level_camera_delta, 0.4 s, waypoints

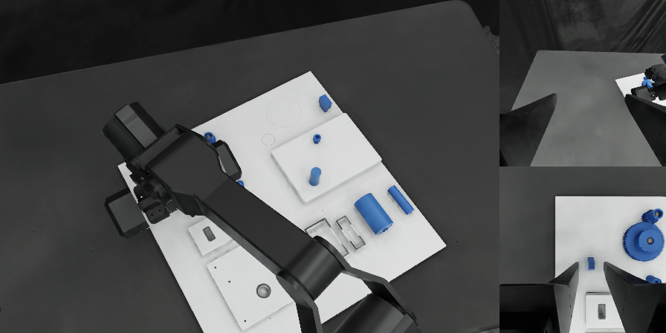R -122 708 300, -17 94 30, 86 0 51, 30. L -327 468 118, -19 63 75, 97 0 25, 86. Camera 759, -1 90 44, 100 1 0

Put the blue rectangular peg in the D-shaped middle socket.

R501519502500499500492 L500500500500500500501
